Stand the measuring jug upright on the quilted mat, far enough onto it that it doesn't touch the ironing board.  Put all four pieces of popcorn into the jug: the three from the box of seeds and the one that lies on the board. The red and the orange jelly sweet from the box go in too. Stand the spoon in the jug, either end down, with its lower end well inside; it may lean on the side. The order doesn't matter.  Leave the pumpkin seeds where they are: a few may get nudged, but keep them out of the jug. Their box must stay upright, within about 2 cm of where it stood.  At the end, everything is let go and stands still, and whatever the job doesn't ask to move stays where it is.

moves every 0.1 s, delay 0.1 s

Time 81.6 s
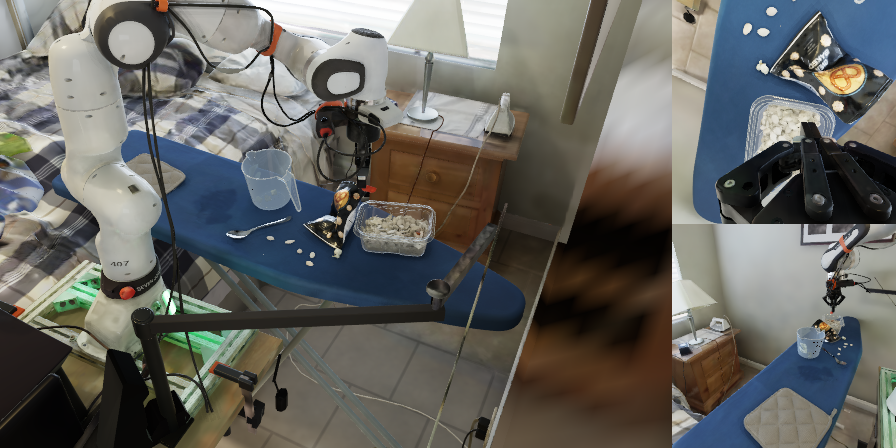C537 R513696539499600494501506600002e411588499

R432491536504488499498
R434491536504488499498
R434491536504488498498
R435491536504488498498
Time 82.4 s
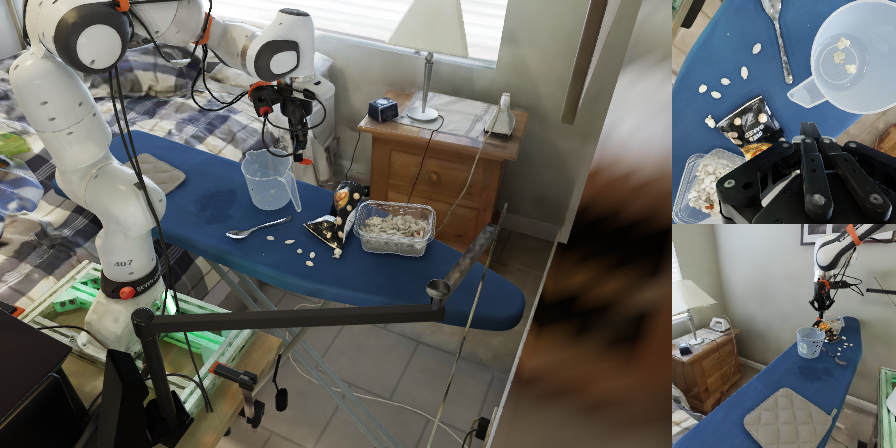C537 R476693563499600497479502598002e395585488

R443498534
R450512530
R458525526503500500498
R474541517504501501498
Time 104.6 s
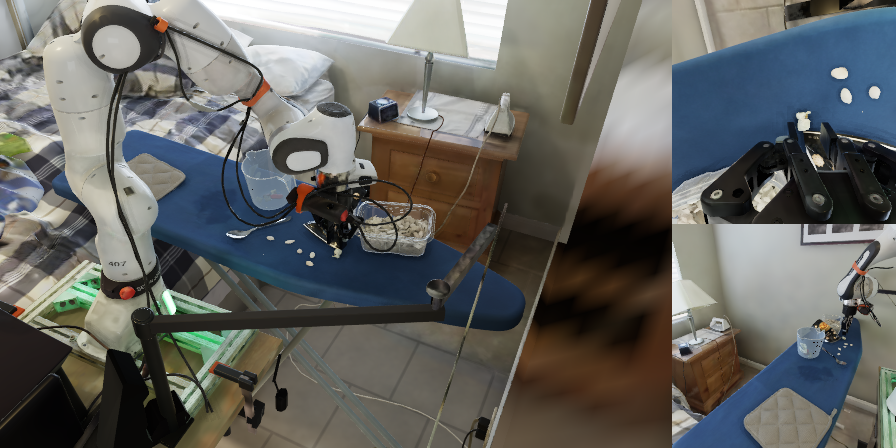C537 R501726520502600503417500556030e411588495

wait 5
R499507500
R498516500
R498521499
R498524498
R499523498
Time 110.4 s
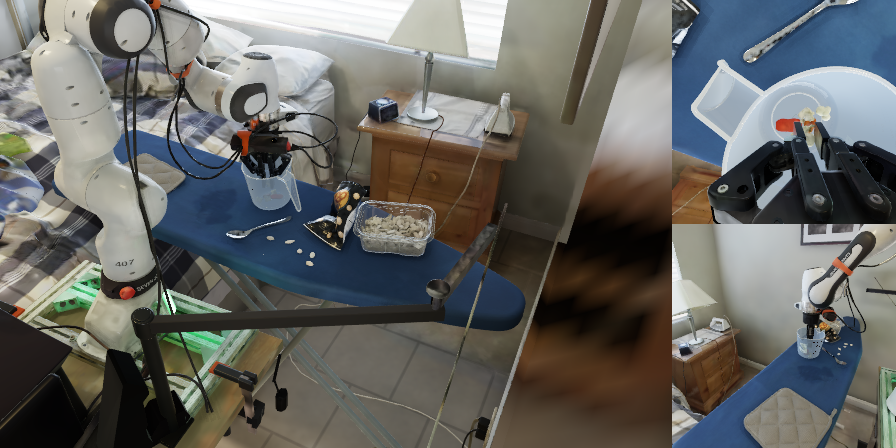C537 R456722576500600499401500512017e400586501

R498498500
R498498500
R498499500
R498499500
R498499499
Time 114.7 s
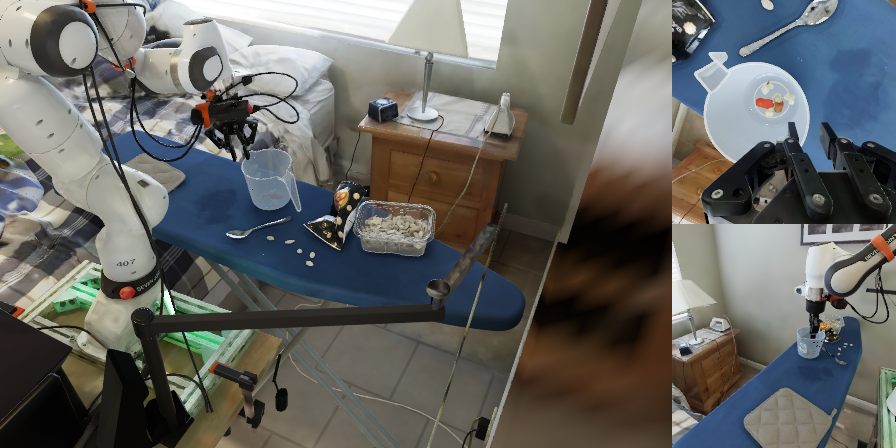C537 R441701576517598500402517500029e382587478

hold
hold
hold
hold
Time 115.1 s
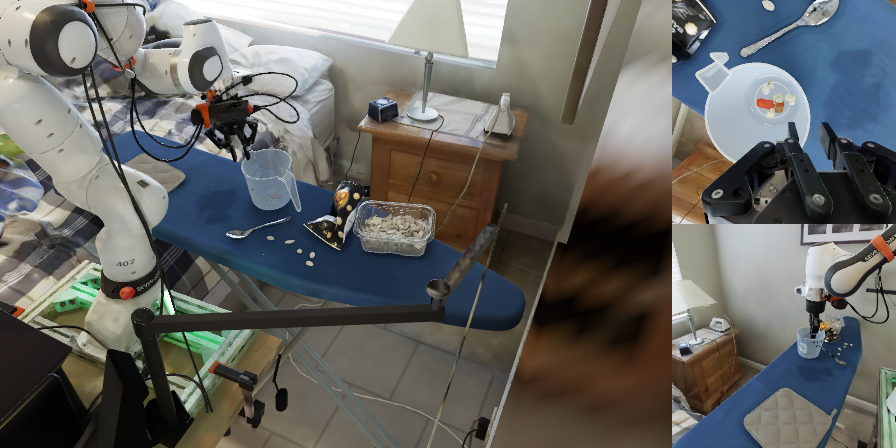C537 R441701576518598500402518500029e381587479

R500508500
R500516500
R501524500
R501529500
R501528501
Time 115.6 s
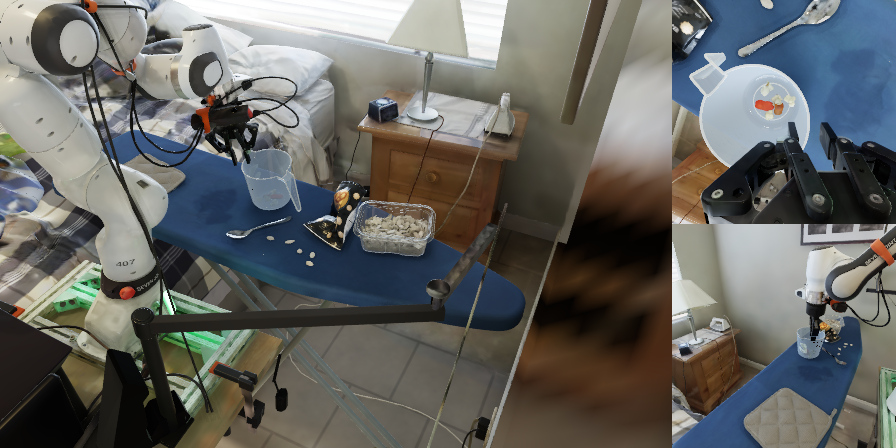C537 R441704575518598501402518500029e382586480

R502526501
R501518502
R501511502
R501505502
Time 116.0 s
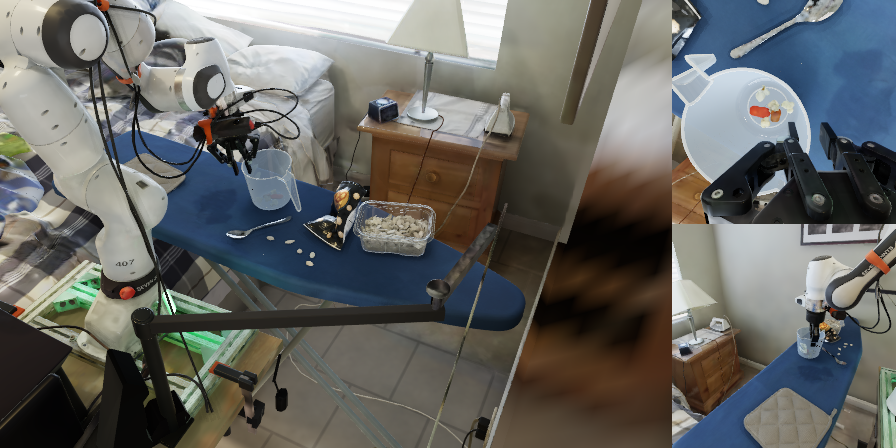C537 R441711575518598500402518500029e384586484

R501502502
R501501502500500500471
R501501502500500500471
R501501501500500500475
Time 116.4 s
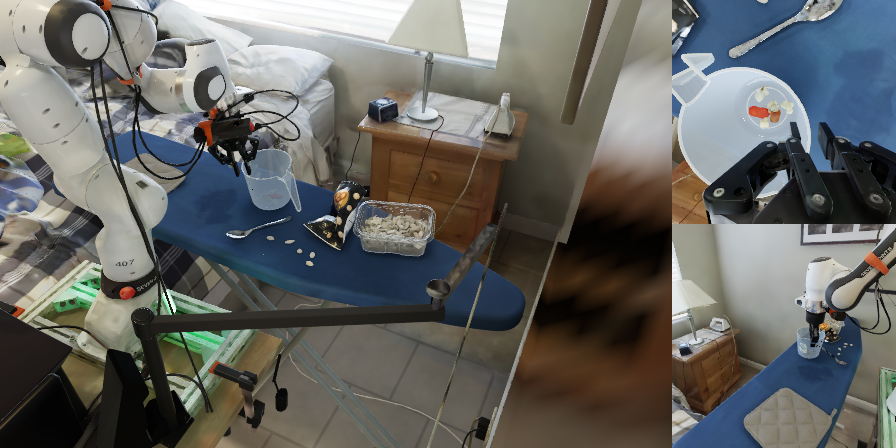C537 R441712575518598500402518500020e385586485

R501501501500500500485
R501501501500500500495
hold
hold
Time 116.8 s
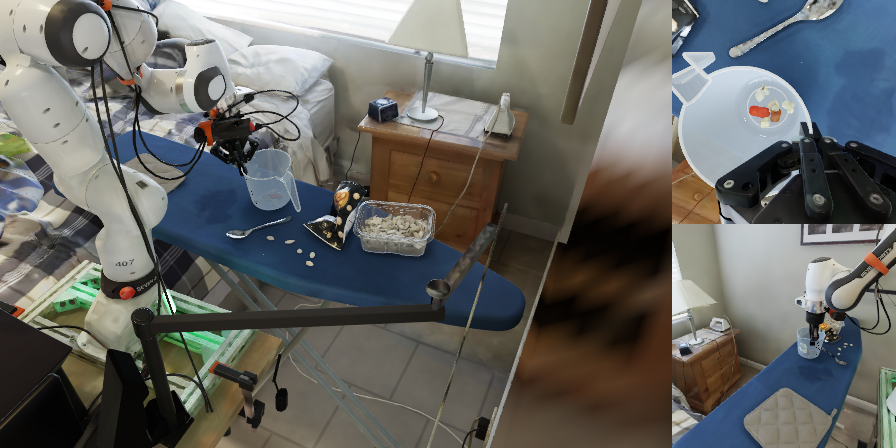C537 R441712576518598500402518500004e385586485

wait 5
R499489501
R497477501
R485468503
R472460504
R449465508
R430473510
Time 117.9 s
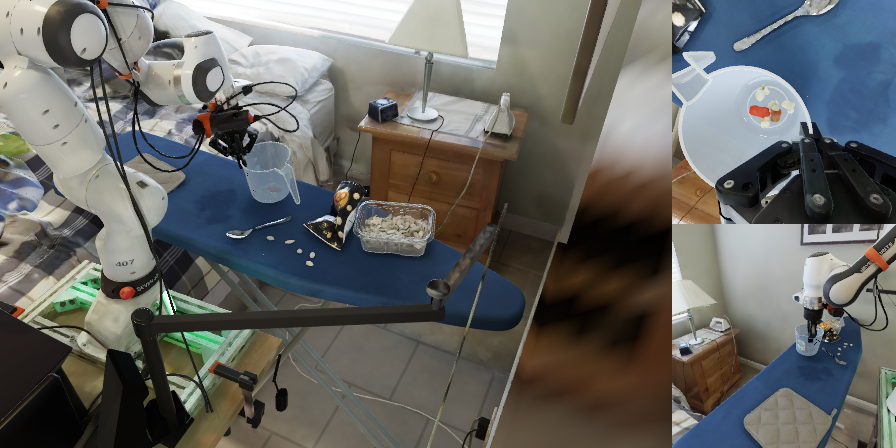C537 R440707578519598500402519499004e383586484

R419482511
R416487510
R418490509
R420490509
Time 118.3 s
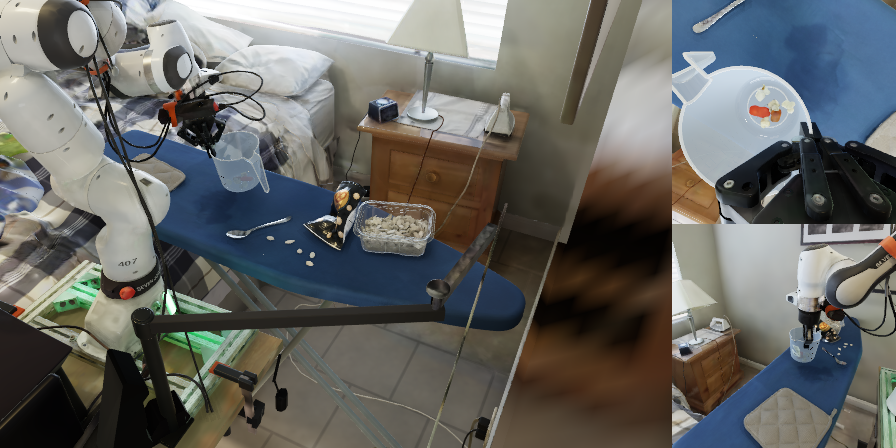C537 R421703584519598501402519499004e380587480

R421490509
R421491510498502502497e501500501
R420492511498502502497e504498509
R420494512497501503497
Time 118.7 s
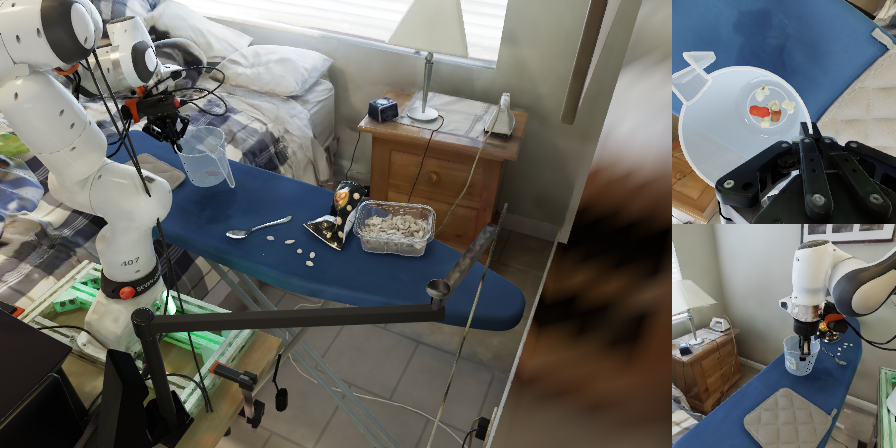C537 R395703590520598503402520499004e378587481

R420495513497501503497
R421495513496502503497
R422495513496502502497
R423495512496502502497
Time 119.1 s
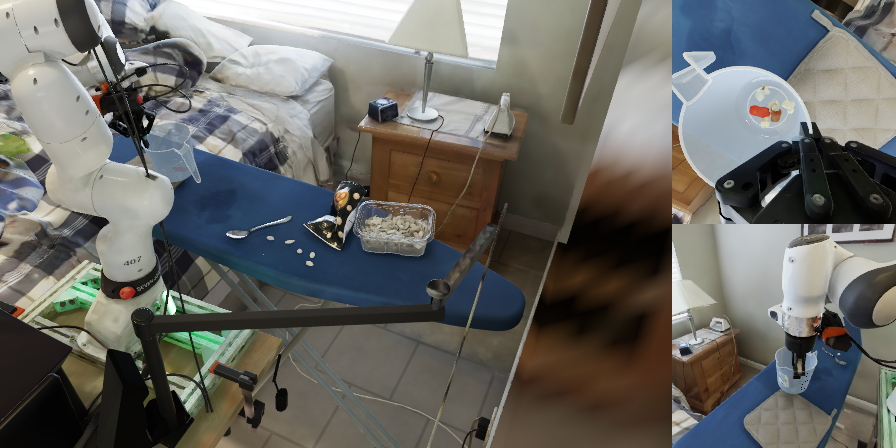C537 R375703595519598504402519499004e379586486

R433497511496501501497
R444500509496501500497
R463509505496501499497
R479518501496501499497
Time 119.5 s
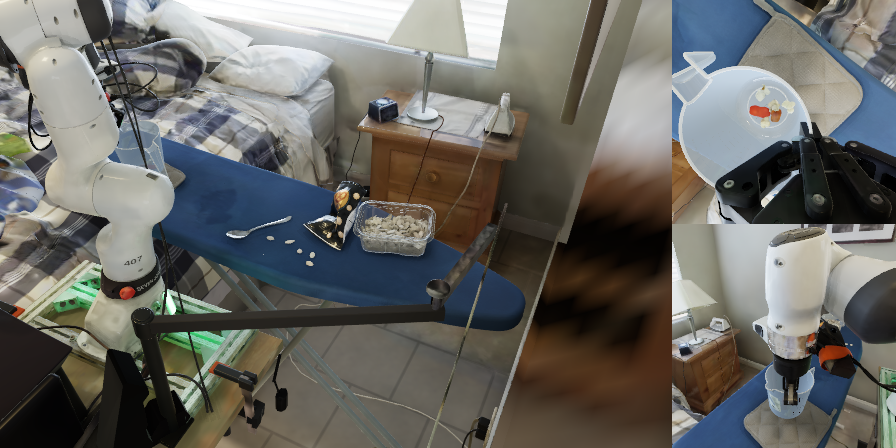C537 R351704600516599504401516500004e380586498

R491519497496501498497
R497516497497500498497
R498511498
R498507498
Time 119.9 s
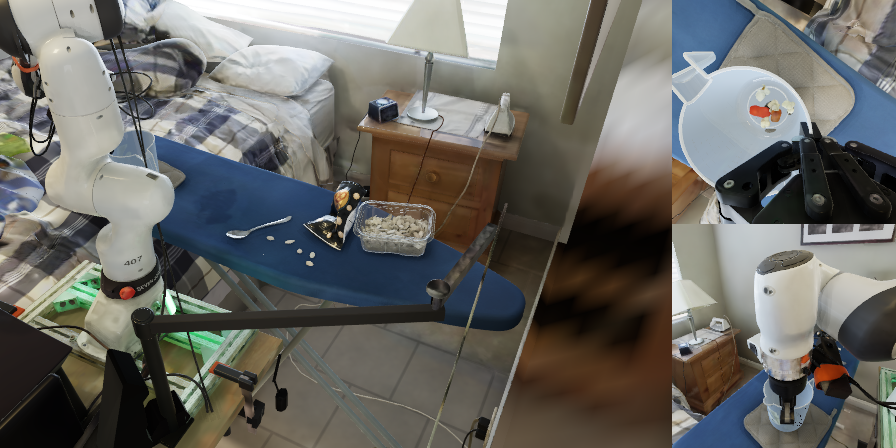C537 R348711600517599500401517500004e382587506

R499502497
R500501497
R500501497
R500501497
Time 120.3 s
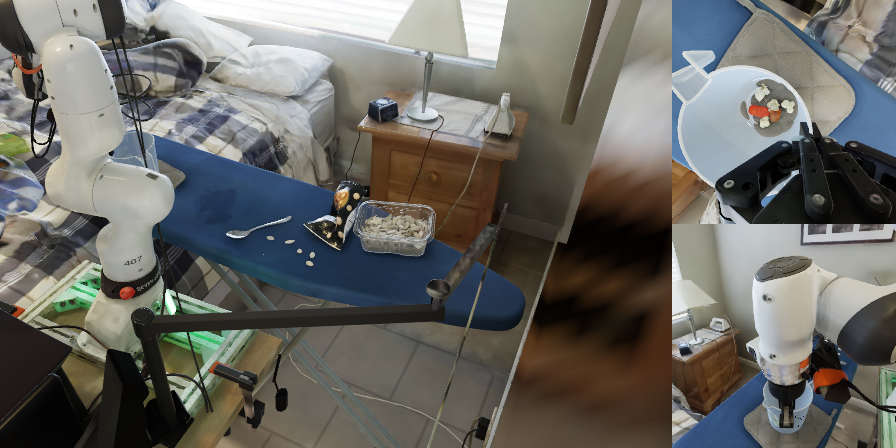C537 R347712601517598500402517500004e382587508

R500500497
R500500497
R501500497
R501500497
R501500497
R501500497
R501500497
R501500497
R501500497
R501500497500501500523
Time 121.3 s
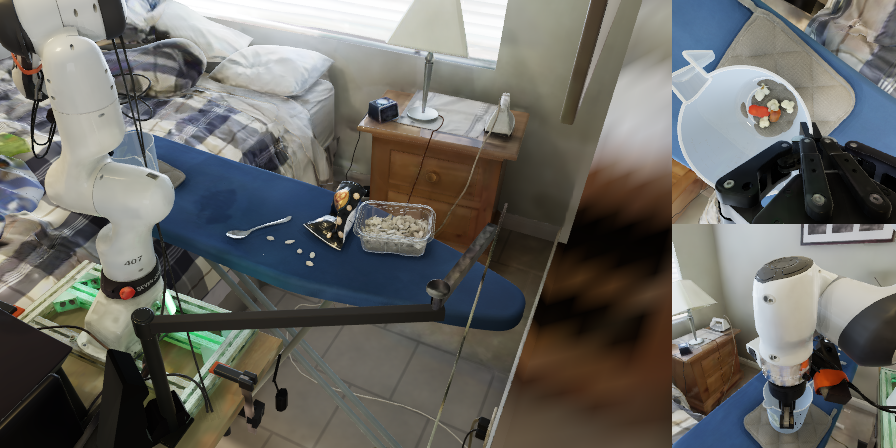C537 R347712601518598500402518499004e382587508

R501500497500501500523
R501500497500501500520
R500498500500500500511
R500496501
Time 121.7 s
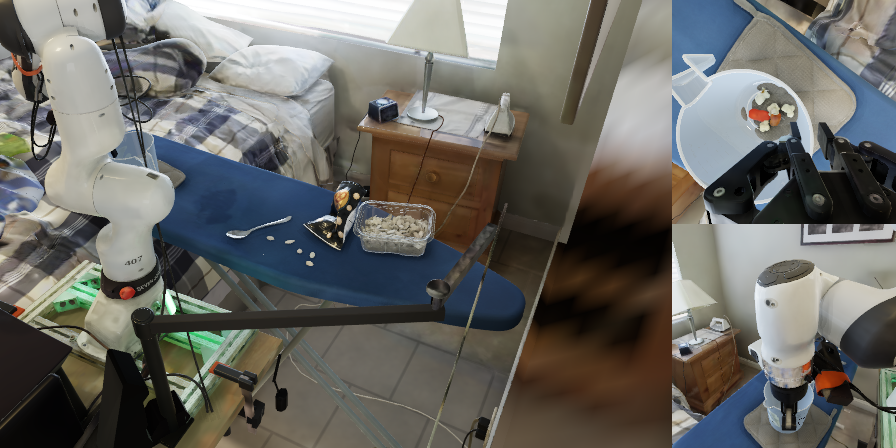C537 R347713599518598499402518499026e382587508

R500496502
R500496502
R500496502
R500496501
R500497501
R500498500
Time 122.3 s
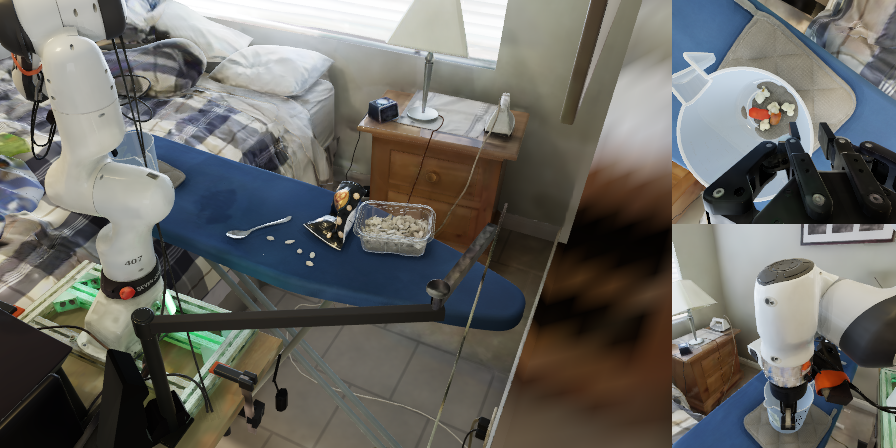C537 R347712600518598500402518499026e382587508

hold
R500485499
R500472499
R513453496
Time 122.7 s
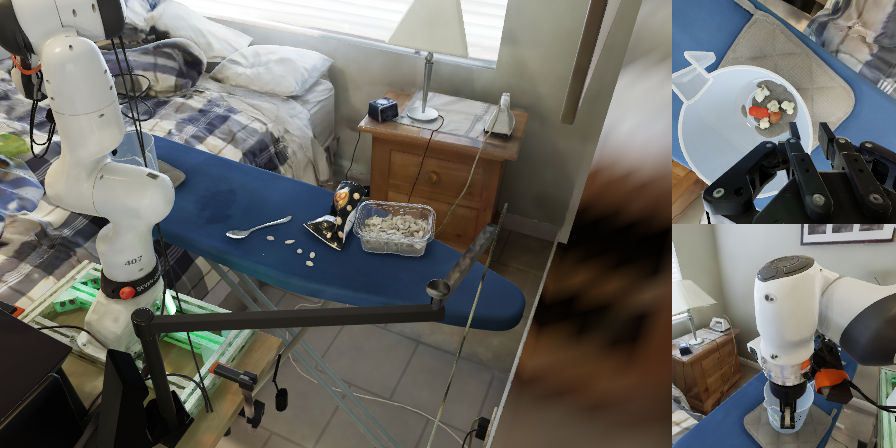C537 R347711600517598500402517500026e382587506

R527440492
R552453485
R572470478
R586489472
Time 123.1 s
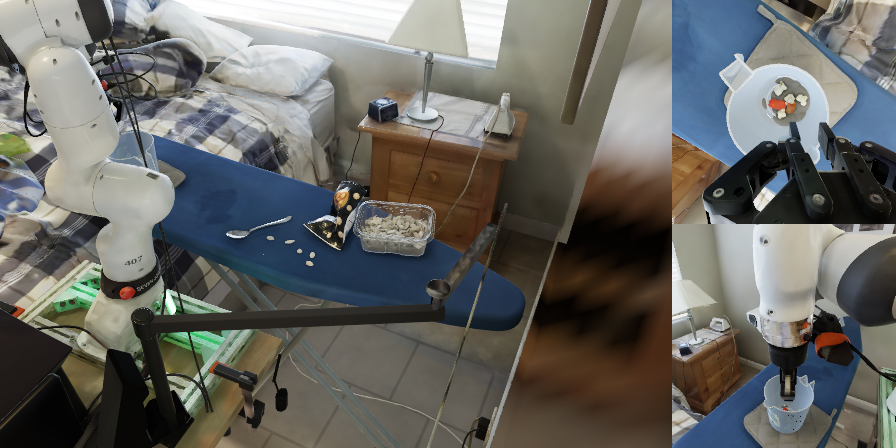C537 R355696599517599500401517500026e380586495

R593501468
R593508467499503500500
R591510468500506501500
R588514468499515505500
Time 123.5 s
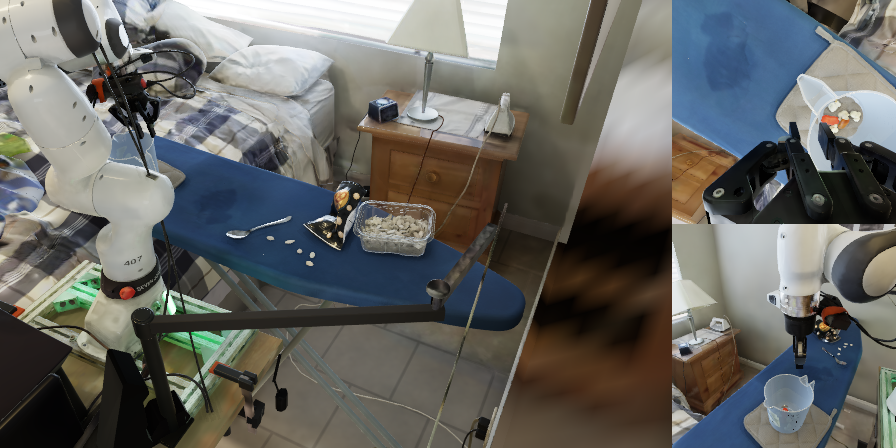C537 R382694592517599497401517502026e379586482

R585518468497522507500
R584522468496527509500
R583524467494530510500
R581526467493531510500
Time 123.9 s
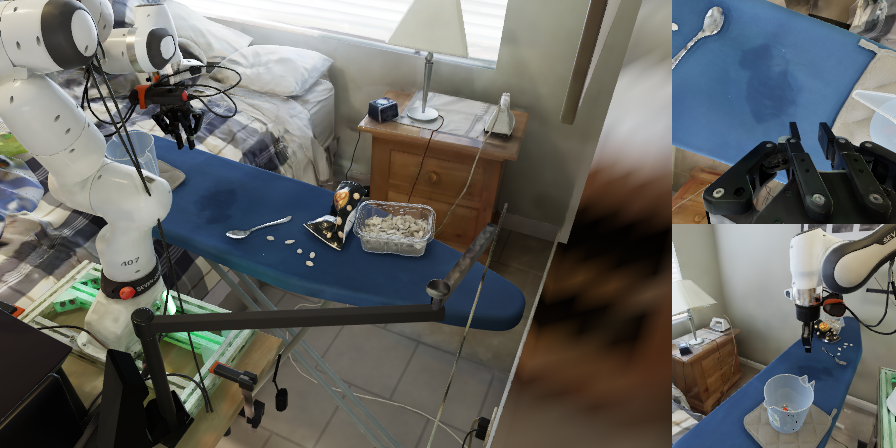C537 R408697582509599492403510524026e380587479

R580527467492532511500
R579528467491532512500
R580527469490532512500
R581527472490533512500
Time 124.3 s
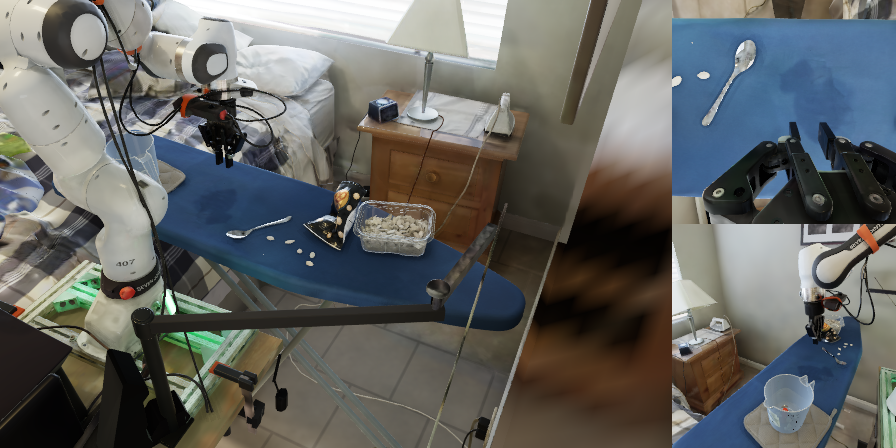C537 R433704571494599486416503554026e385586485

R582527473490533513500
R579529475490533513500
R576531476489533513500
R556539480490526510500
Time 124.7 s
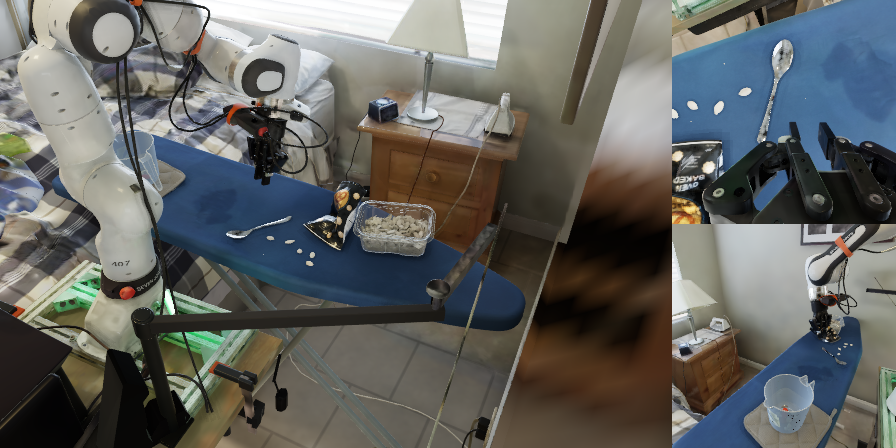C537 R457709560478596485438498578026e398586496

R538546485492519508500
R516545491494511505500
R504540496495506503500
R502527500497503500500
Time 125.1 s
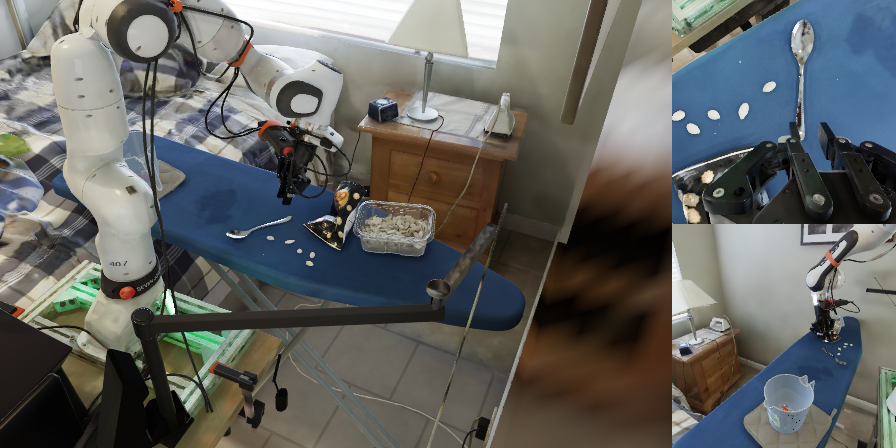C537 R468720554467593484453498588026e410589506

R502517501498502499500
R503510502
R503507502
R503507502
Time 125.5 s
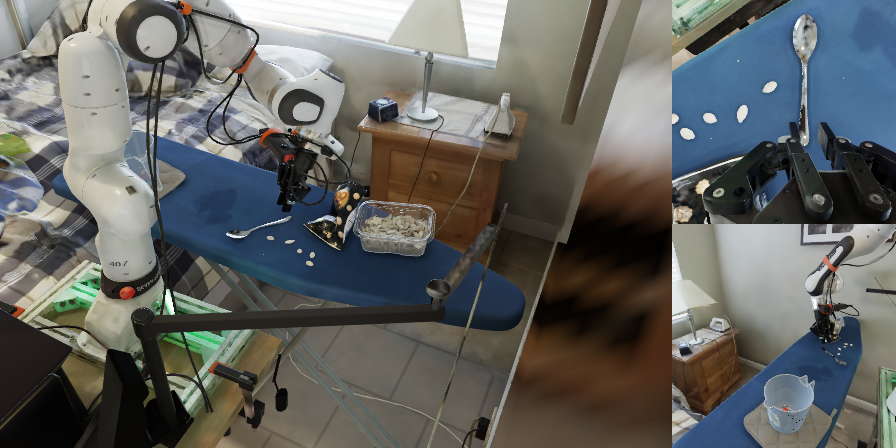C537 R467723554466592483454499589026e413590508

R503507502
R502507502
R501507501
R501505499
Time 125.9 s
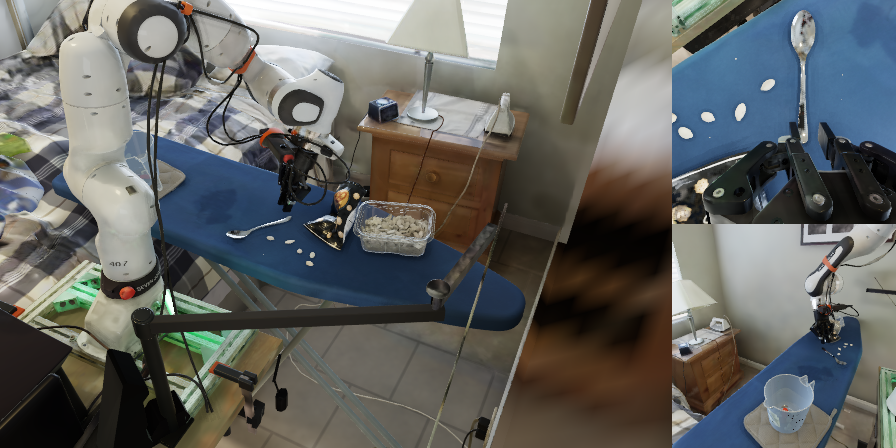C537 R468724555466593484455500589026e413590508

R502503498
R502500498
R502499498
R502498499
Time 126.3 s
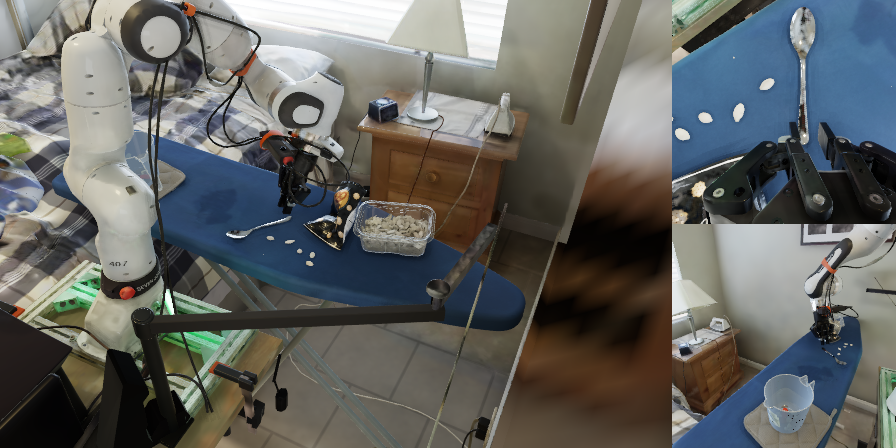C537 R468726555466593483456500590026e414591509

R501498499
hold
hold
hold
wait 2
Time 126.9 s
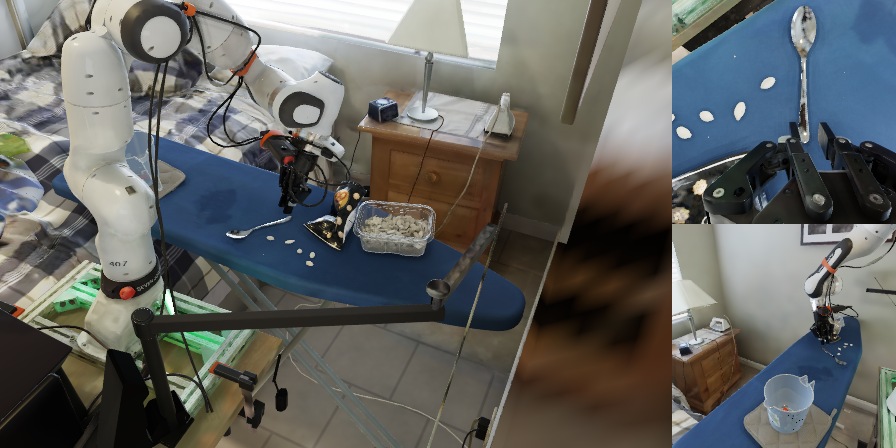C537 R468725555467593483456500590026e414591509

hold
R496506499
R493514498
R492519497
R491523497
R492522497
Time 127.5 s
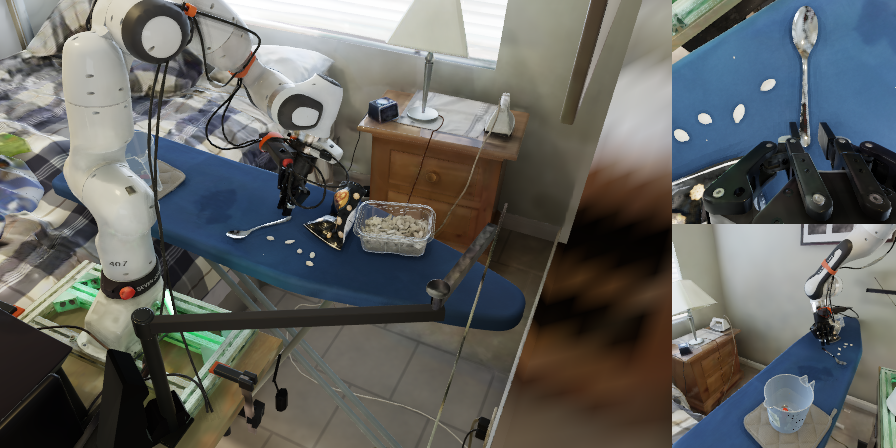C537 R467728554467593483455501589026e414591509

R493520498
R495514499
R496510500
R497506501
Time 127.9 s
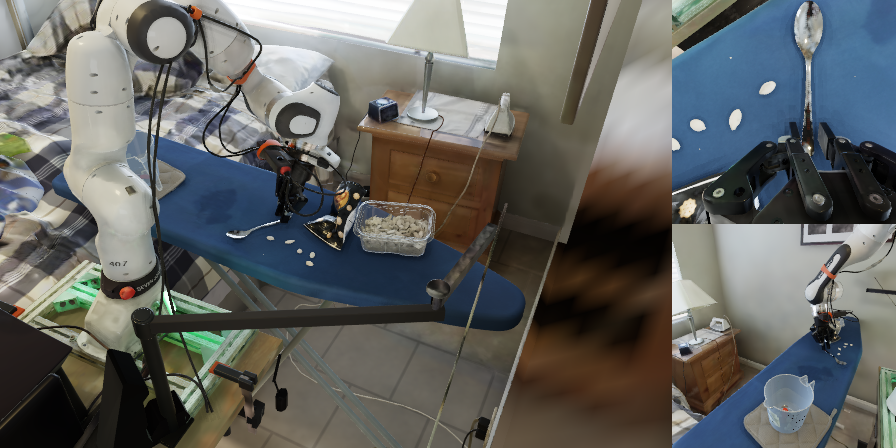C537 R466732553467593482455501589026e416592511

R497505501
R497505501
R497505501
R497504501501501500474
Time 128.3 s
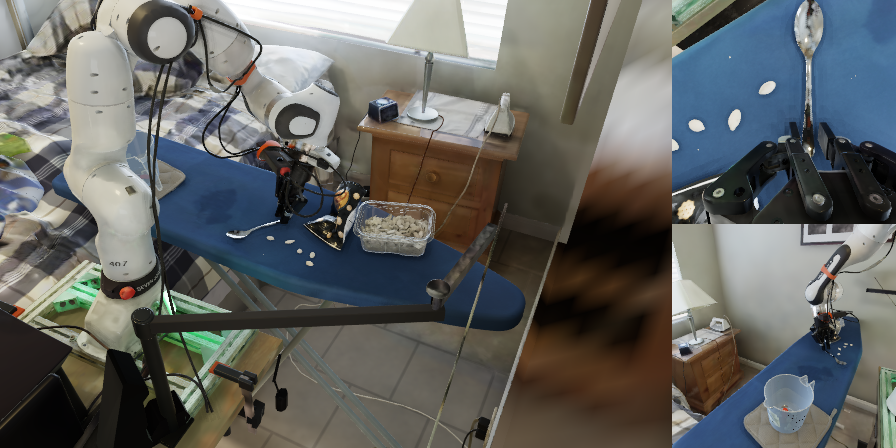C537 R466732553467593482455501589026e416592511

R498503501501501500474
R498502502501501501478
R499501502501501501488
R499501502501501501489
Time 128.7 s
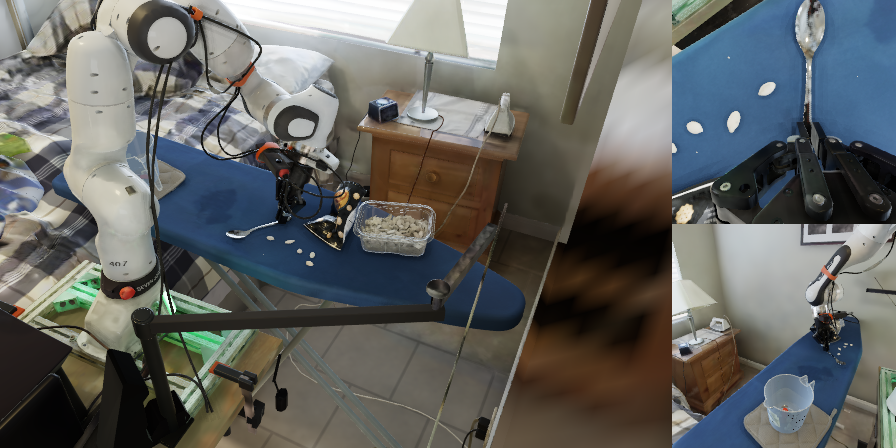C537 R465733553467593483455501589011e416592511

R499501501500500501489
R500501501500500500489
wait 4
R500493500
R500485500
R499466501
R498446501
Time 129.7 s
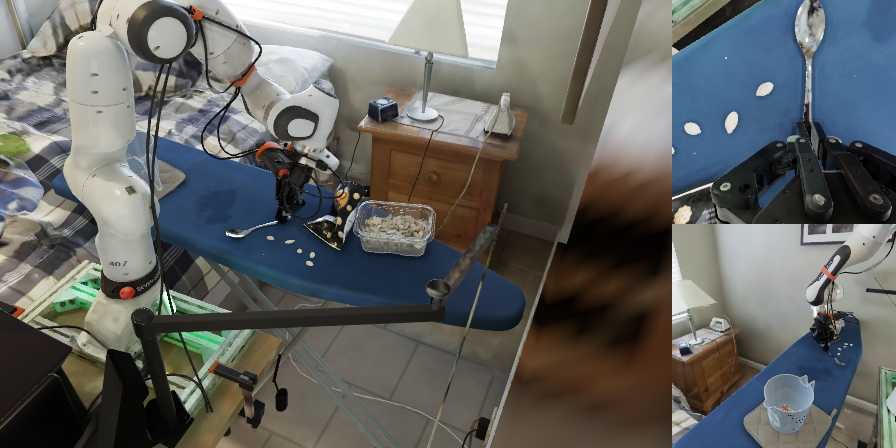C537 R465733554467593483456500590011e415591510

R482429509503500494490
R467419516506500486490
R446420523509500479490
R431425523511500474490
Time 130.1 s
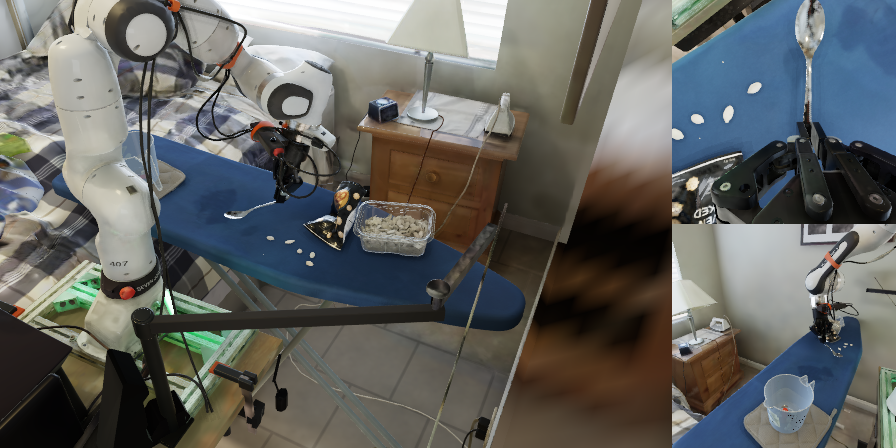C537 R463718560472595488455499589011e405588503

R426433522512501471490
R428439519513501468490
R433443517514502467490
R438444517514502467490
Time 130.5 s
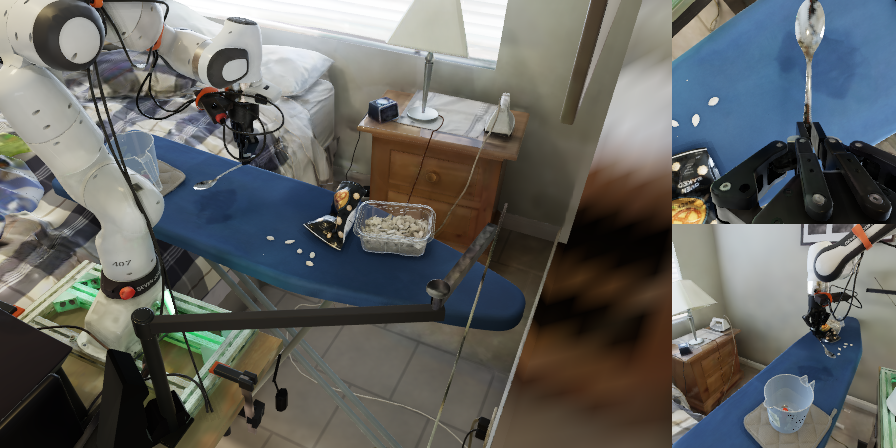C537 R440698573496600500454498589011e381587482

R441445517514502467490
R444445519514502467490
R446445521515503467490
R448445524515503467490
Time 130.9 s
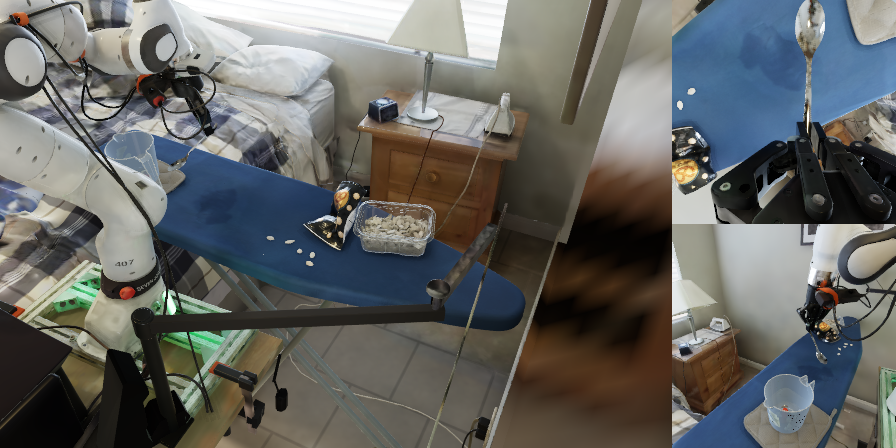C537 R418683583525596514454499589011e363595464

R446451527514503469490
R444454531513503471490
R441466535508503479490
R440476538504504486490
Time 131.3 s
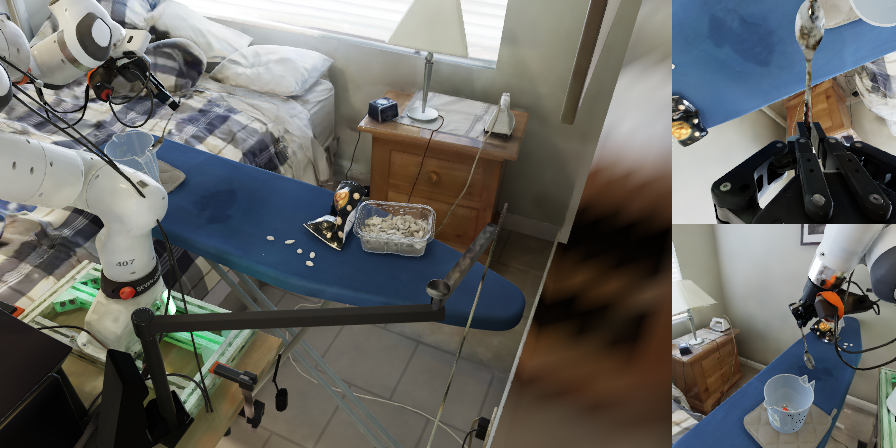C537 R400671591547584527453498588011e353603456

R449485535500505492490
R455490534498505496490
R468494528497505498490
R477495522497504498490
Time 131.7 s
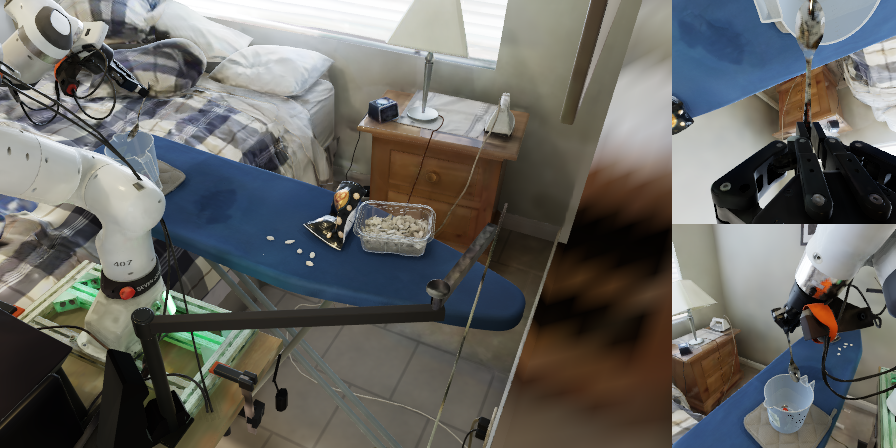C537 R378667602555577532453497588011e346605462

R490495513497504498490
R499495506498504497490
R504494501498504497490
R507494499498504496490
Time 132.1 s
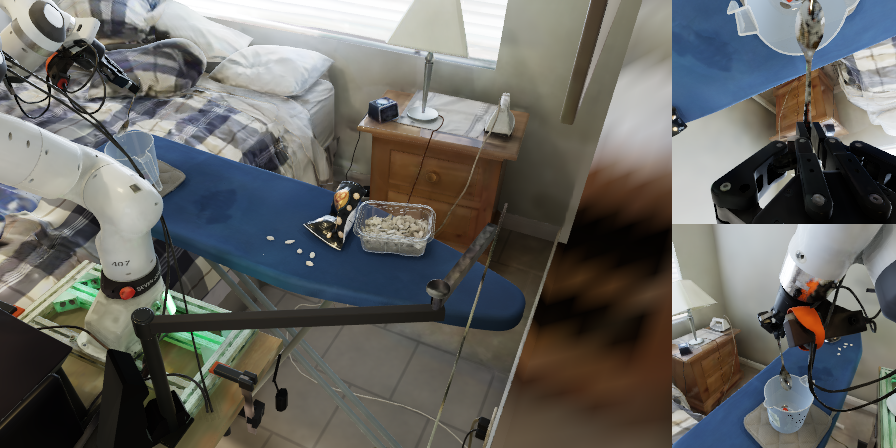C537 R372667607554578531453497588011e346602468

R507494498498504496490
R508494498498504495490
R506495499499503496490
R504497500499502498490
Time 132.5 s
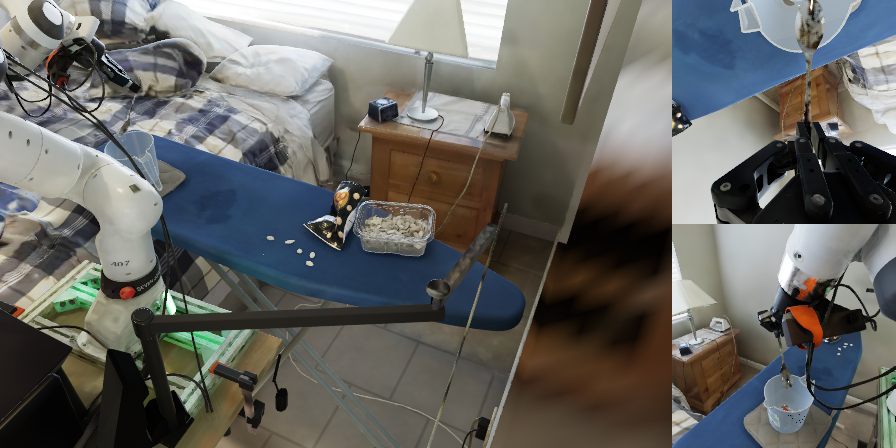C537 R373666607556577529455499589011e346602468

R502499500
hold
hold
hold
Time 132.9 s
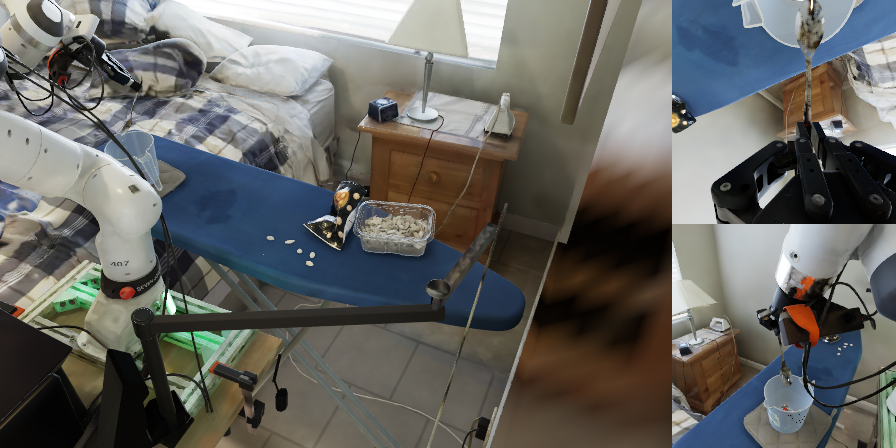C537 R374666607558577528456500590011e346602469

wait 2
R499514499
R498529499
R499547500
R501560502
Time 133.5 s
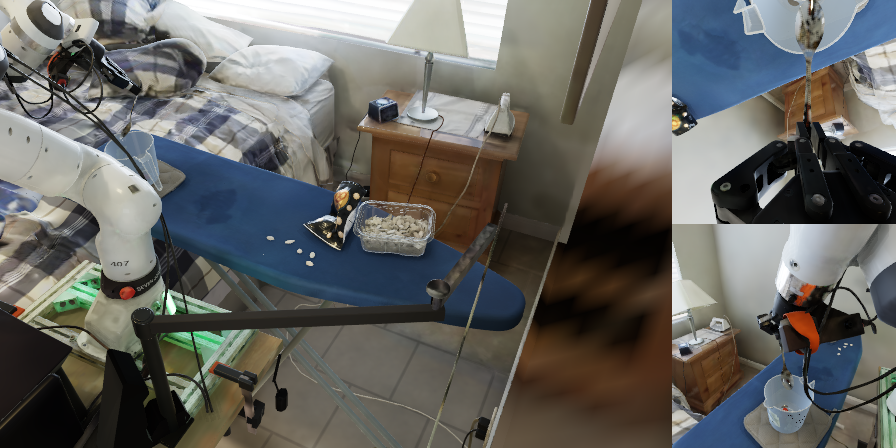C537 R373668606558577527457501590011e346602470

R503564503
R504564503
R504553503
R503543503
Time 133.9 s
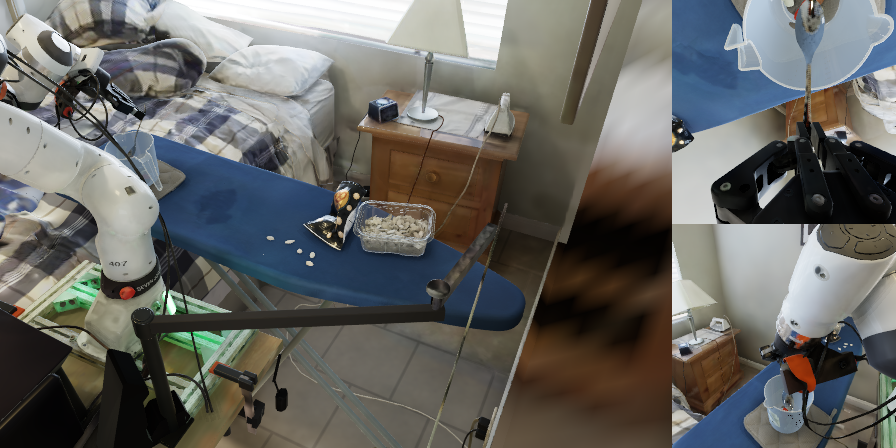C537 R373688606559577526457502590011e343602475

R503533503
R503528503
R503519502
R504512502
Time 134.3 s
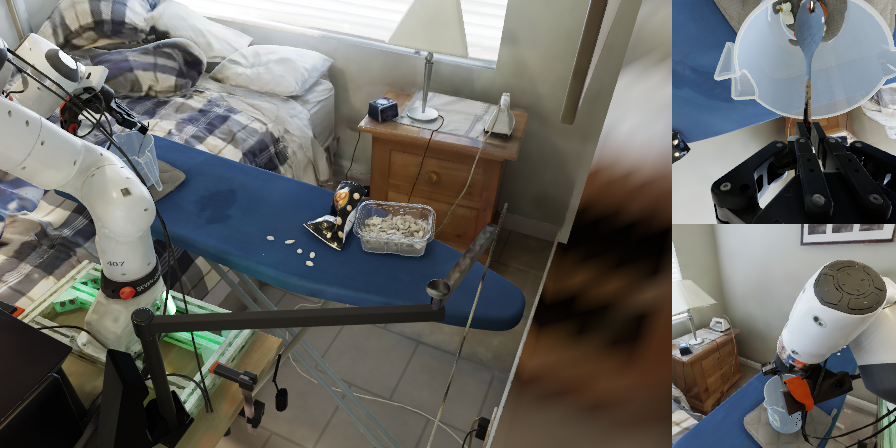C537 R373697606559577526457502590011e342603479

R503507502
R503505502
R503505502
R503505502
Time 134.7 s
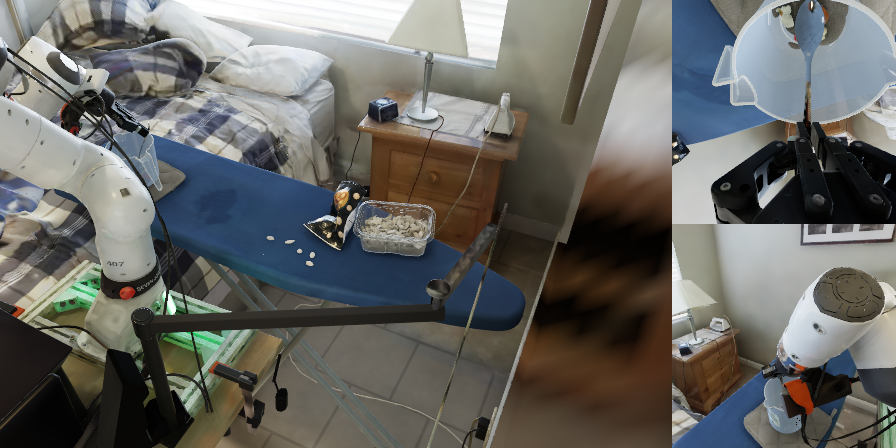C537 R373699606559577526457502590011e341603479

R504504501
R503503500
hold
hold
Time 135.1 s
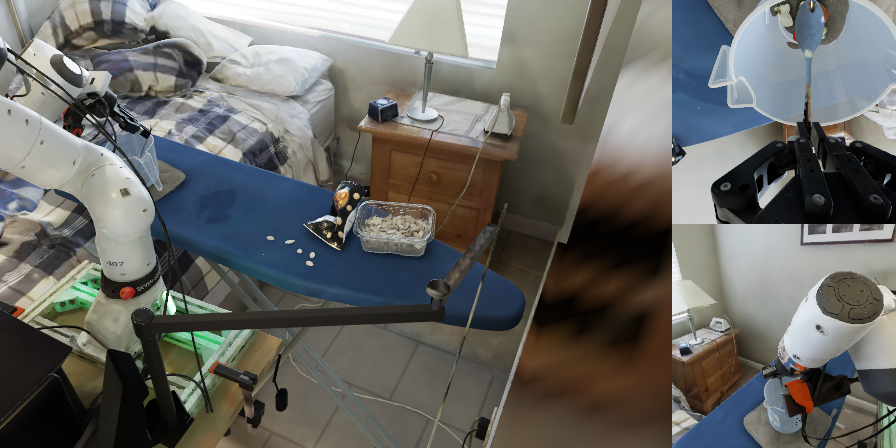C537 R374700607558577528456501590011e341603479

hold
hold
R499499500500500500521
R499499500500500500521
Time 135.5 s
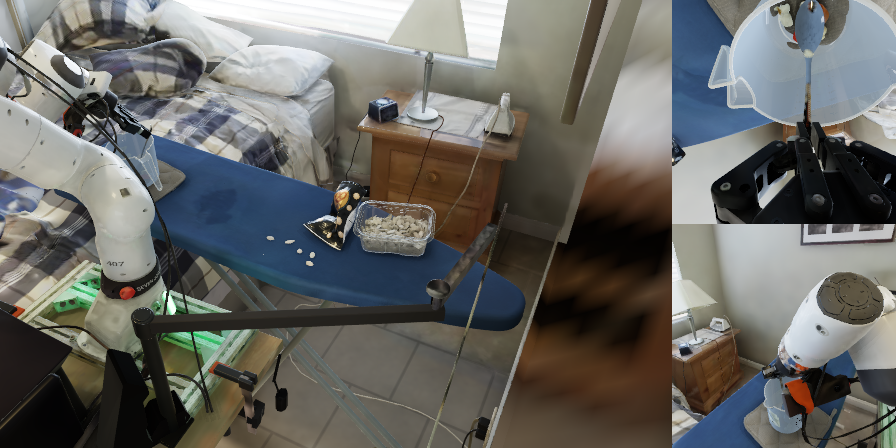C537 R374700607558577528456500590011e341603479

R499499500500500500520
R499499500500500500511
hold
hold
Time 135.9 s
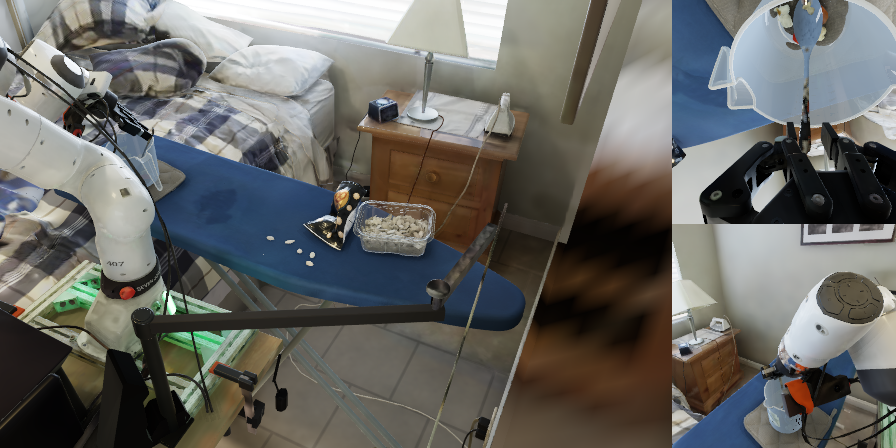C537 R374700607558577528456500590032e341603479

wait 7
R495489496
R489478494
R485466491499500501540
R484458489498500502540
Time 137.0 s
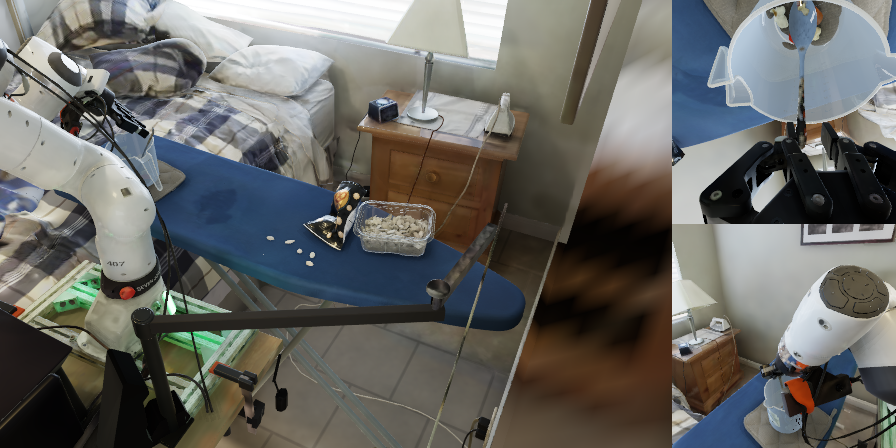C537 R371697607557577529456499590034e342602477

R488448489493500512540
R493442490488500521540
R497443493485500526533
R498450496483500528523
